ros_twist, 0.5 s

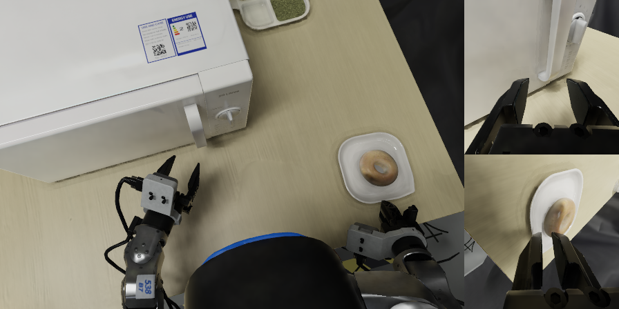R 93 -276 57, 66 -21 -72, 72 -10 69, 11. L 258 71 116, 80 -53 -28, -54 -84 2, 43. Camera 109 22 708, 24 -6 -97, -26 -97 0

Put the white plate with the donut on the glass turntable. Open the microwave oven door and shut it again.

right_twist: {linear: {x: 0.002, y: -0.002, z: -0.013}, angular: {x: -0.01, y: -0.01, z: 0.02}}
right_gripper: {position: 0.011}
left_twist: {linear: {x: 0.006, y: -0.015, z: -0.001}, angular: {x: 0.00, y: -0.02, z: 0.02}}
left_gripper: {position: 0.042}
